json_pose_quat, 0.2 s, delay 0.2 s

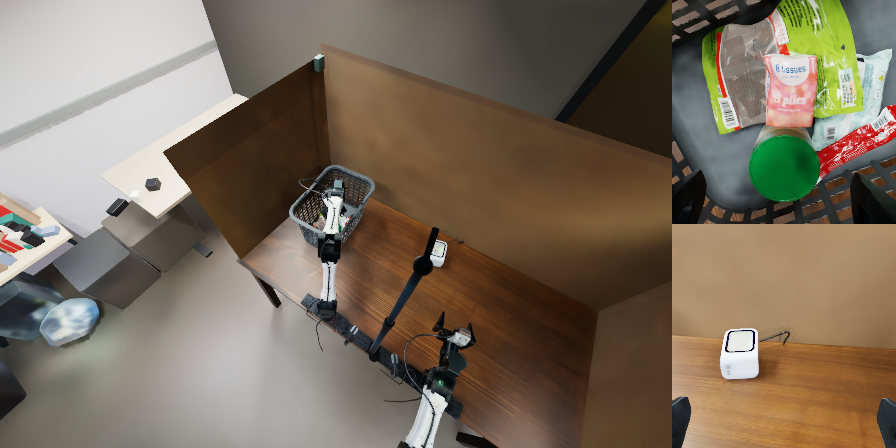R 243 -217 203, 99 17 2, 17 -99 -2, 104. L 384 501 193, 10 26 -96, 93 -37 0, 76. Camera -250 27 1274, 46 33 -82, 58 -82 0
{"right": {"position": [0.243, -0.217, 0.203], "rotation": [0.066, -0.700, -0.053, -0.709], "gripper": 0.104}, "left": {"position": [0.384, 0.501, 0.193], "rotation": [0.078, -0.820, -0.555, -0.115], "gripper": 0.076}}

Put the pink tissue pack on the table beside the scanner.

{"right": {"position": [0.243, -0.217, 0.204]}, "left": {"position": [0.384, 0.507, 0.187], "rotation": [0.085, -0.814, -0.563, -0.113]}}
